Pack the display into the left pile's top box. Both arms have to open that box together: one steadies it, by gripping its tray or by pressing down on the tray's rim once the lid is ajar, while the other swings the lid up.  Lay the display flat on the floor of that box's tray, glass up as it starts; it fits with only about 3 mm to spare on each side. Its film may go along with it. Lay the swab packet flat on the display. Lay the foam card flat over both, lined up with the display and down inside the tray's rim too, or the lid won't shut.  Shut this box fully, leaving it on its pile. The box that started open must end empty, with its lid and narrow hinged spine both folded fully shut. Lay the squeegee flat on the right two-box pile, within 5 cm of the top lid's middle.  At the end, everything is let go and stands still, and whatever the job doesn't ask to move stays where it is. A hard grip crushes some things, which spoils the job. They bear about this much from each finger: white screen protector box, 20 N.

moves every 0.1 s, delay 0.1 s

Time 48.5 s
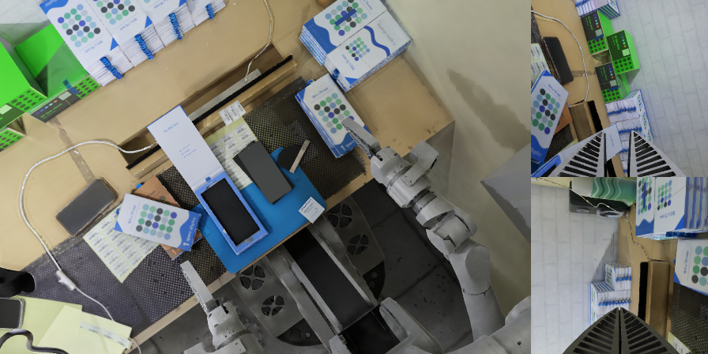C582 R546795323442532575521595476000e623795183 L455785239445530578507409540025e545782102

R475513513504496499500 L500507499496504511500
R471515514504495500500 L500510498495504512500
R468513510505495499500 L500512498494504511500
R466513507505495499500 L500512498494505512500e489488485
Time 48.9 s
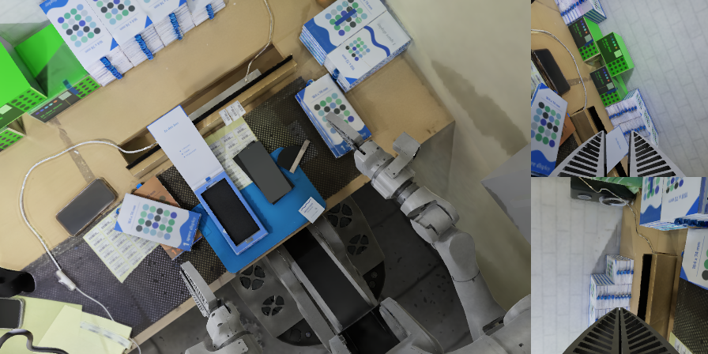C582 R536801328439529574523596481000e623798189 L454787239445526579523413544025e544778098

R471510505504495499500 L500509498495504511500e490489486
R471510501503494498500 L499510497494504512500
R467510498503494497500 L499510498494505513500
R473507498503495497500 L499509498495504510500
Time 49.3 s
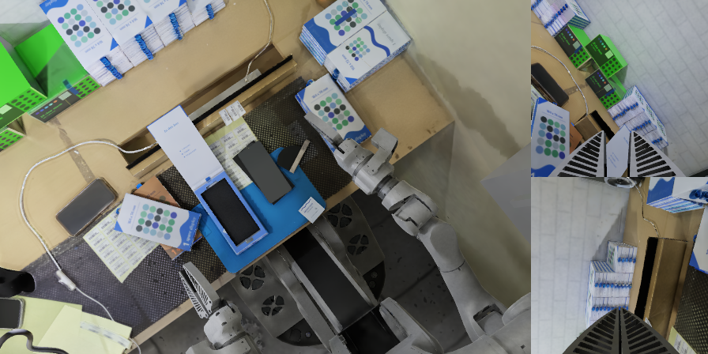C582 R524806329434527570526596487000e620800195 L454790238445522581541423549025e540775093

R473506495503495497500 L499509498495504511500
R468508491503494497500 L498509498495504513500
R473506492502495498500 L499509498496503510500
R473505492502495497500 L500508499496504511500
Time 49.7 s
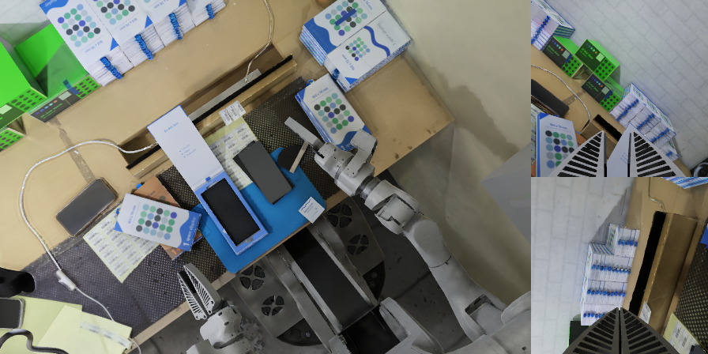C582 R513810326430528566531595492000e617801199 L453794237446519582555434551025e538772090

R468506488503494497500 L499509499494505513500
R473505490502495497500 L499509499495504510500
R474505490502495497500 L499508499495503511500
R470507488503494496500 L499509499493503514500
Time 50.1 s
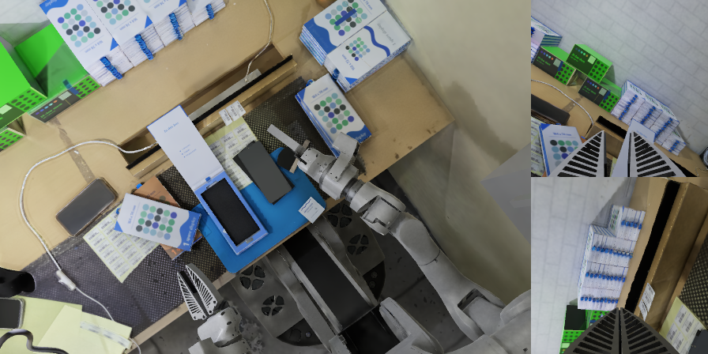C582 R502813322427529562535594497000e614801202 L453797237448516584568448552025e535771089

R475506490502495497500 L500507500494503510500
R475505490502495498500 L500507501494503510500
R470507486503494497500 L500508500492503513500
R476505489502495497500 L501507501494502510500
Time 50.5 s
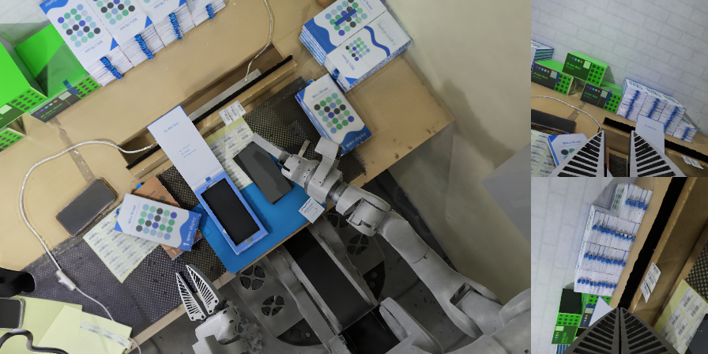C582 R491816317424531557539592502000e611801205 L452800237449515584577466553025e531770088

R476504489502496498500 L500507501494502511500
R472507484502494497500 L499509500492502514500
R479504488501496498500 L499507500494502510500
R480503489499494497500 L499507501493502510500
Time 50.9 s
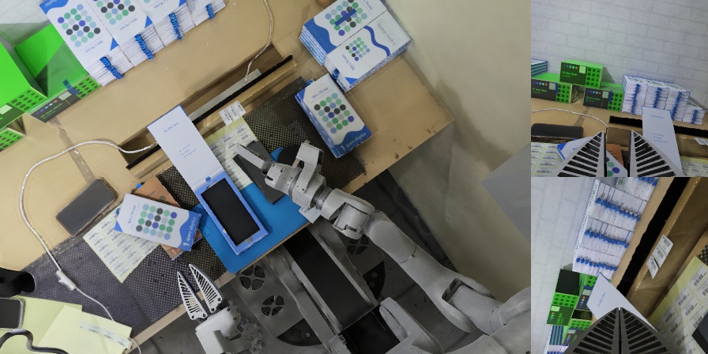C582 R481819312421532552542590507000e608801207 L452803237449515585583484553025e528770087

R475507484496491496500 L498509502491503515500
R473506482494489495500 L499511502490503516500
R474506482494488495500 L499511502490503516500
R476504484494489496500 L499510502490503517500
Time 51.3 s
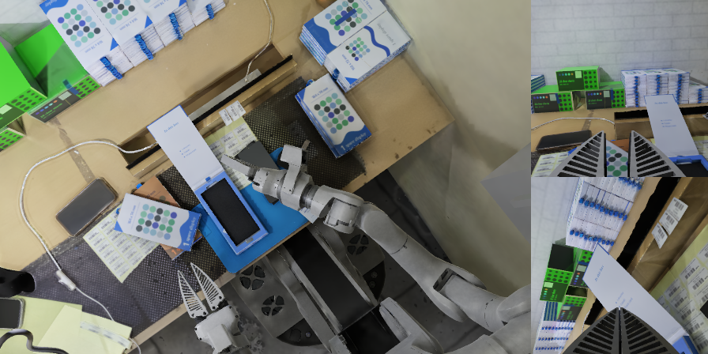C582 R471822305418541539547588507000e603801214 L452807237449515585586509550025e523769087

R477505484494489496500 L499510503490503517500
R478504484494489496500 L500510503490503516500
R479504484495490496500 L500510503490503516500
R479504484495490496500 L499512503490503516500
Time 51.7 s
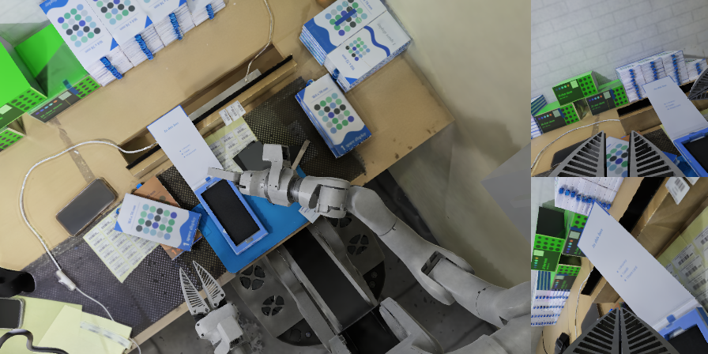C582 R463825297415548522551586506000e595799224 L452810238449515585583536543025e518769088

R479504483494490496500 L499512503490503517500
R480503484495490496500 L499511504488504516500
R481503485495491496500 L499512504487504514500
R482503486496492497500 L500511505486504513500
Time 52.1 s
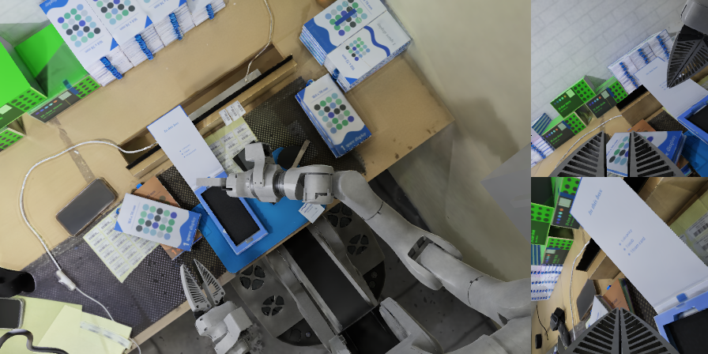C582 R455828290416555506555583506000e588794232 L451815239450517585573561532025e512769089

R482504486496492497500 L501511506485504513500
R484505487497493497500 L501511507485504513500
R485505489497494498500 L501511507485504512500
R486505491498496499500 L501510507486505512500
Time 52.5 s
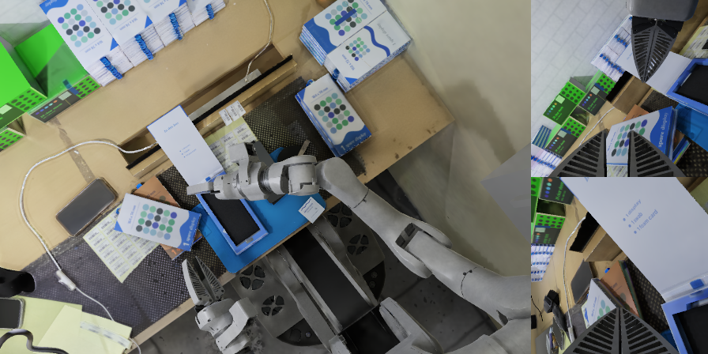C582 R449832285419558495558581506000e581789239 L452820242450525583561578513025e504768092

R486505493499497500500 L500508508486505513500
R488507494 L500509508485504513500
R490508496 L499508508485504513500
R494504498e499498506 L497502505492502508500e478499514
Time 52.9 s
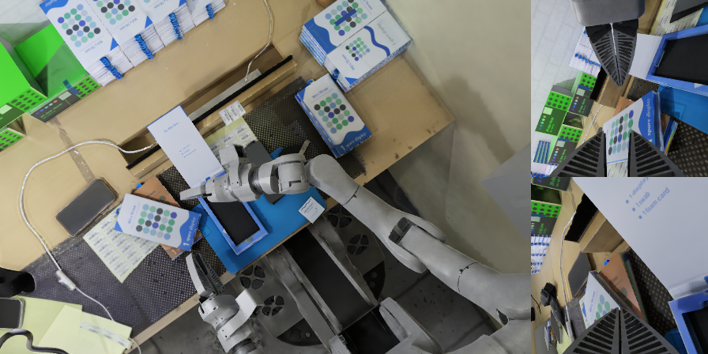C582 R444835282420559491558581507000e577786241 L453826244450534580547588491025e495769097

R495503499e500498506 L497501505493502507500
R496504502 L500504505491503508500
R496504501 L498502506492502508500
R497502501 L497499504496501505500
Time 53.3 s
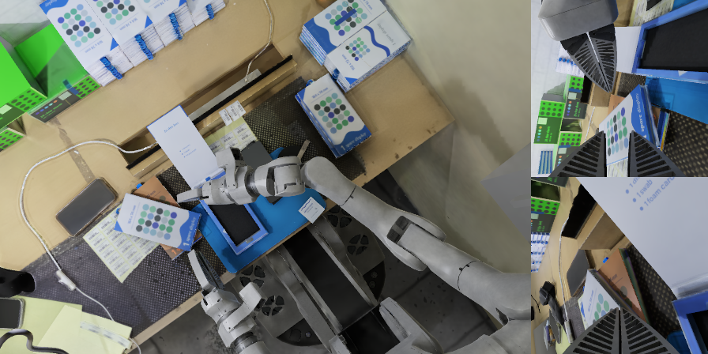C582 R442837281419559491558581507000e577786242 L454828246449539577536591478025e487769103

R497500501 L496499504497501504500
R497500500 L498502503495501505500
R497501500 L498503503494501506500
R497501500 L497502503494501506500
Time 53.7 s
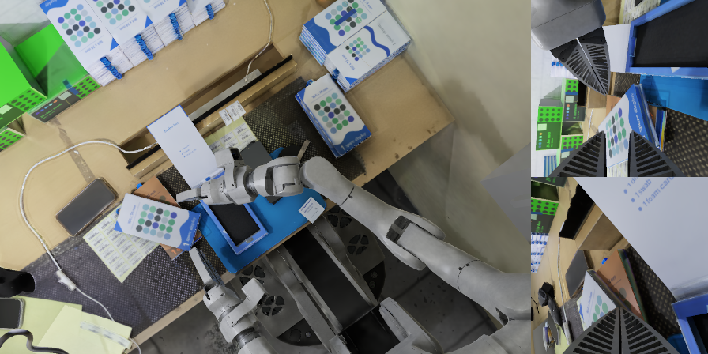C582 R442837281420559491558581507000e577786242 L454829247448541575530591472025e483770107

R498501500 L497502503494502505500
L496500503497501503500
L496499501
hold
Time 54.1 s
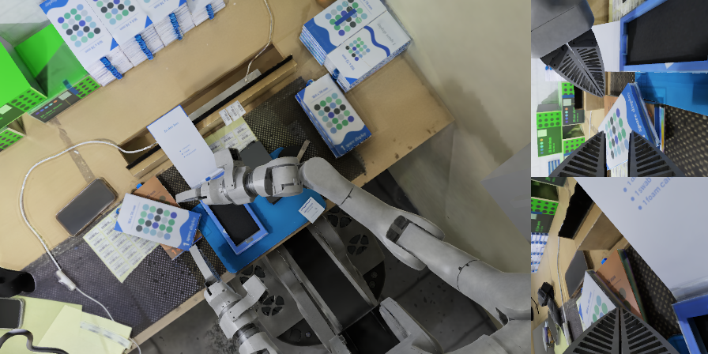C582 R441838281419559491558581507000e576785242 L454830248448542574525591466025e480771111

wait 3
L498509505
L498518510
R501500500 L498520514
R502500500 L497518515
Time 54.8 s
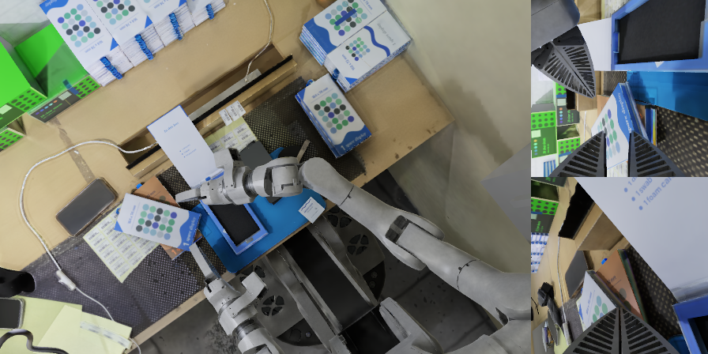C582 R441838281419559491558581507000e576785242 L453835250447543573525590465025e481774113

R502501499 L497515512
R503502499 L496511509
R503502500 L496505506
R503502500 L496502504
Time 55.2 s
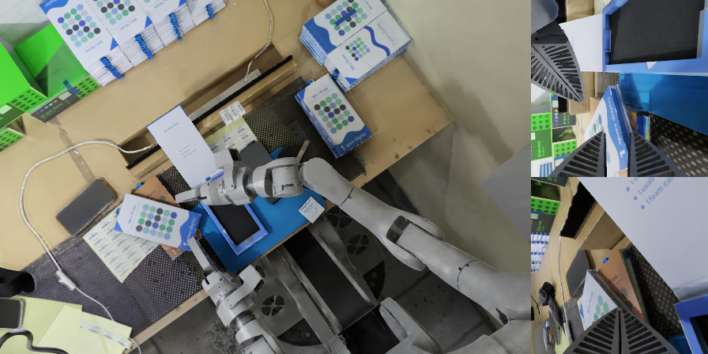C582 R441837281419558491558581507000e577786242 L451841253447542573524591465025e483778116

R504502500 L496500504
R504503500 L496499503
R503502500 L498495502
R503501500 L500492502
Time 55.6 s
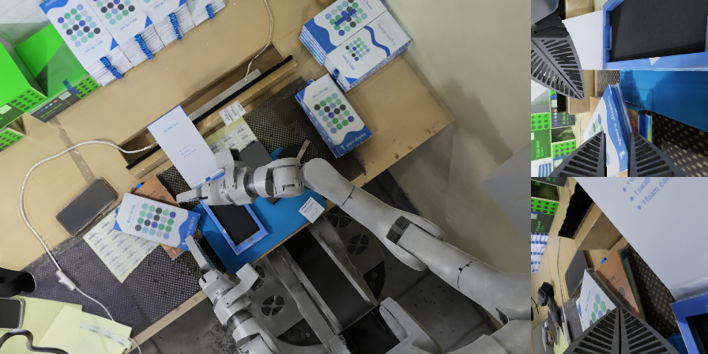C582 R442838281419558491558581507000e577786242 L449841254447542574524591465025e482777117

R503501500 L497489500
R503501500 L492486497
R503501500 L493484497
R502500499 L495482498
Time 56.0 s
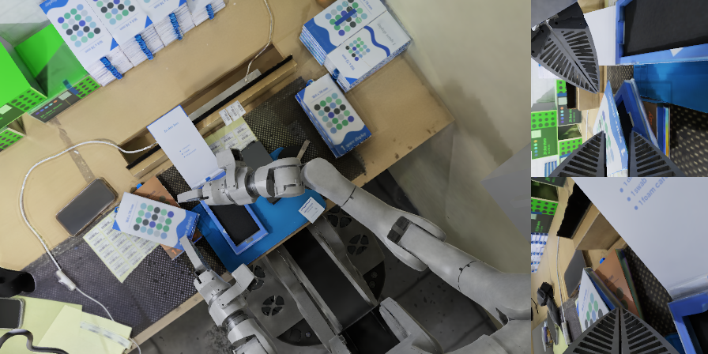C582 R442838281419559491558581507000e578786242 L446836254447542574524591466025e480774116

R502500499 L494477500
R502500500 L494477501
R502501500 L497485501
R499503493 L497489501
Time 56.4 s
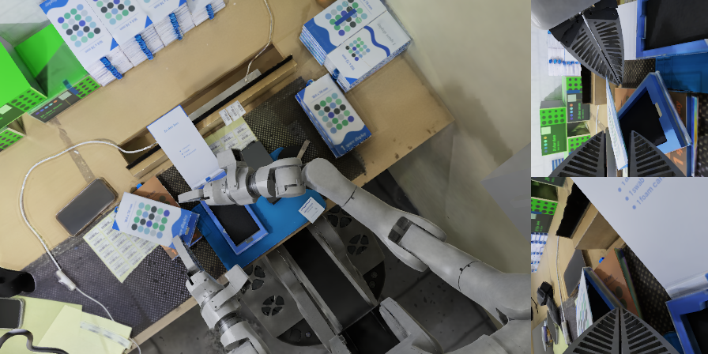C582 R443838281419559491558581507000e578787241 L443826254447542574524591466025e476770115

R497505488 L496489502
R496506487e502502497 L495488502
R496504489e502502498 L496489502
R498503494 L497492502
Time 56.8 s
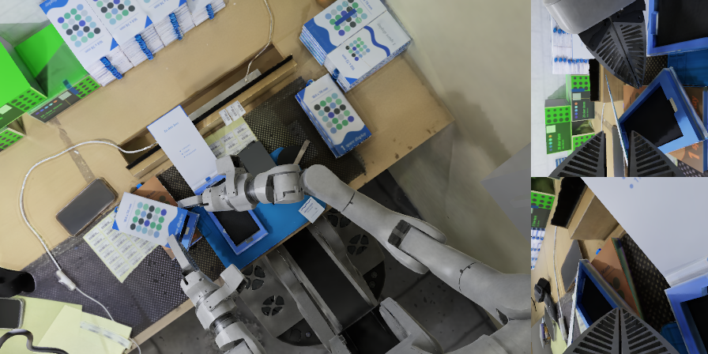C582 R442840277420559491558581507000e579788240 L441822255447542574524591466025e474767115

R499504496 L500497501
R499505498
R499506499
R500507500
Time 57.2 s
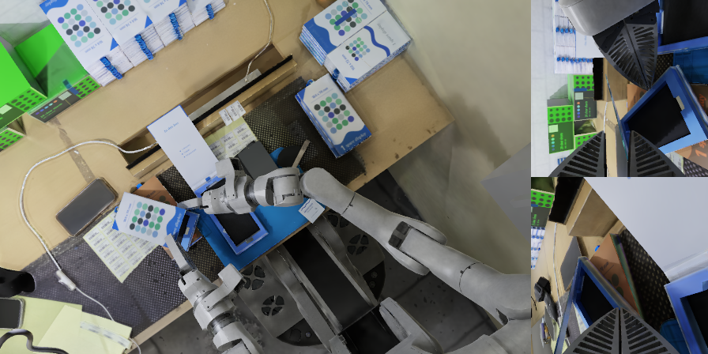C582 R442842275419558491558581507000e579788239 L440820255447542574524591466025e474766115

R500507500
R500506501
R499504501
R500503501
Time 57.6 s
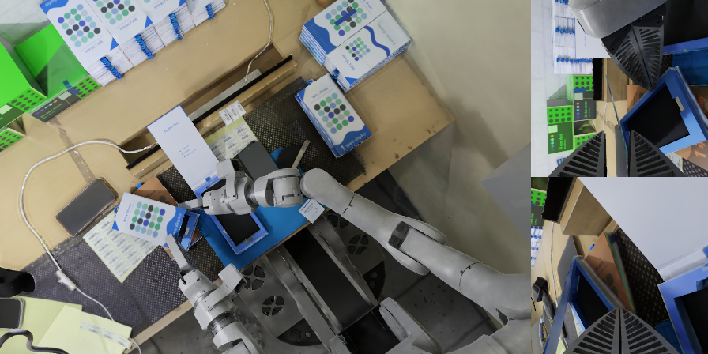C582 R442843275419558491558581507000e579788239 L440820255447542574524591466025e474766115

R500503501
R500503501
R500502501
R501502501
R501502501
R501502501
R500502501
R500502501 L489485503499501501500
R501502501 L478470506497503501500
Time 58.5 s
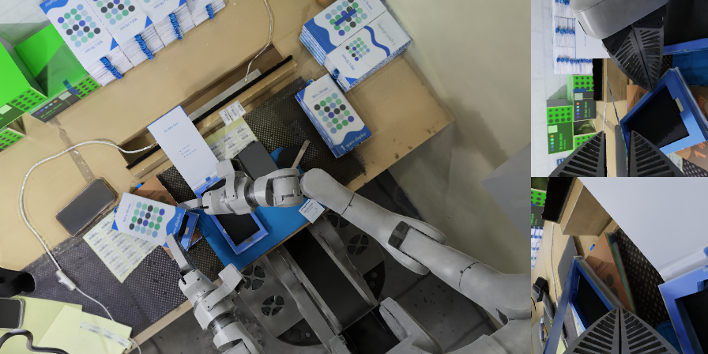C582 R441844275419558491558581507000e579788239 L439820255447543574524590465025e473765115

R501502501 L474463510497504502500
R501502501 L476467510496505502500
R501502501 L470469512495505501500
R501502501 L465470512494505501500
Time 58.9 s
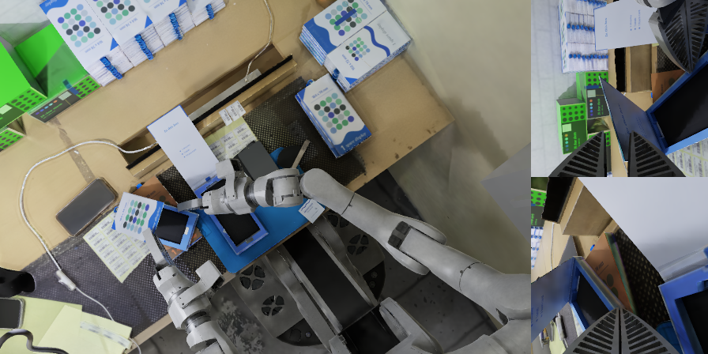C582 R441844275419558491558581507000e579788239 L428805259450545574522589460025e467754115

L465475512495504501500
L467482512495504500500
L476488508497502500500
L477487508497502501500e495499508
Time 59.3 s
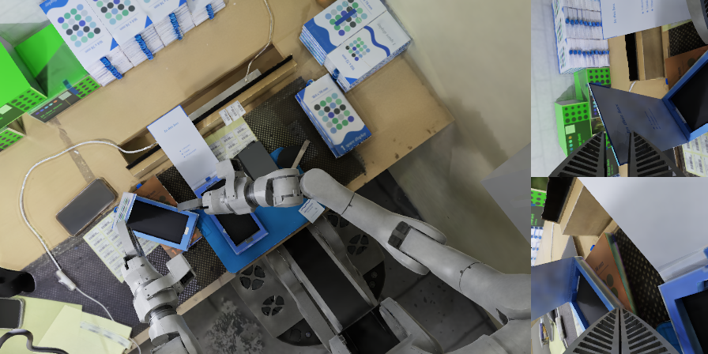C582 R441844275419558491558581507000e579788239 L416797263454551573520586453025e463746118

L479491507496502500500e495501509
L478488508498502501500
L486491505
L489496504499501500500
